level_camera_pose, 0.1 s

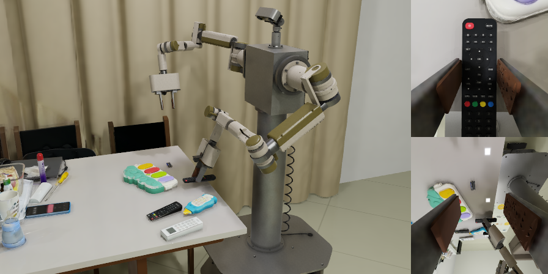R -194 596 2083, 11 95 -30, 94 -1 34, 50. L -39 828 1738, -41 90 -16, -34 1 94, 39. Camera 871, 0 34 94, 100 0 0
R452649771511595470594499534050 L490707685459590484466501594039

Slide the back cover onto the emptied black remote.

R452649770512595470594499534050 L490708685460590485466500594000
